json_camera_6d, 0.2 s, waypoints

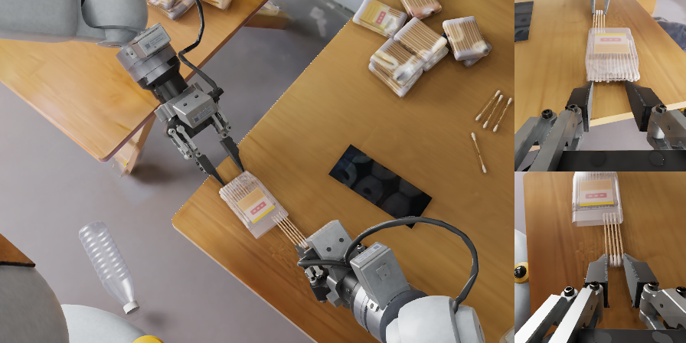R 68 106 992, -41 -25 87, 81 -54 23, 19. L -41 3 1045, 56 81 19, -77 59 -25, 36. Camera 974, 0 -38 -92
{"right": {"position": [0.068, 0.106, 0.992], "rotation": [-0.410, -0.806, -0.428, 0.813, -0.536, 0.229], "gripper": 0.019}, "left": {"position": [-0.041, 0.003, 1.045], "rotation": [0.311, 0.010, -0.950, -0.769, 0.591, -0.245], "gripper": 0.036}}

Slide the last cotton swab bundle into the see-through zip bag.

{"right": {"position": [0.066, 0.104, 0.991], "rotation": [-0.414, -0.802, -0.430, 0.810, -0.540, 0.229], "gripper": 0.013}, "left": {"position": [-0.041, 0.003, 1.045], "rotation": [0.311, 0.010, -0.950, -0.769, 0.591, -0.246], "gripper": 0.036}}
